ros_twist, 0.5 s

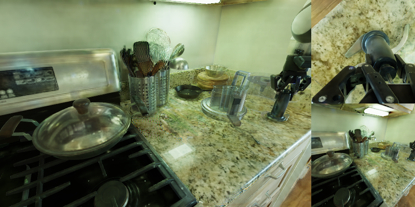R 447 -215 104, 0 -1 -100, 59 80 -1, 40. Camera 199 506 366, 78 -42 -45, -48 -88 -1

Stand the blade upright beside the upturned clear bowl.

twist: {linear: {x: 0.001, y: -0.001, z: -0.002}, angular: {x: 0.00, y: 0.00, z: 0.00}}
gripper: {position: 0.000}
